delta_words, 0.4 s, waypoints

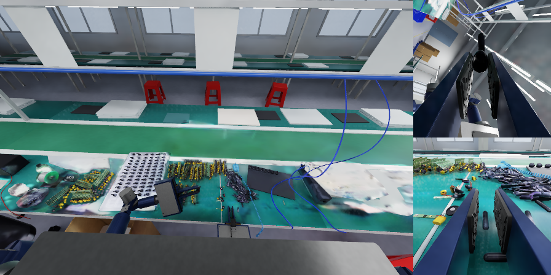R 138 814 322, 3 14 99, 100 0 -4, 14. L -43 592 318, 96 -26 12, -28 -73 62, 14. Base. Camera 835, 0 66 75, 100 -1 0

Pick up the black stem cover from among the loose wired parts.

R up 1 near 2 tipaway 0 open 1 L right 2 down 2 near 3 tipaway 0 close 5 B500500500
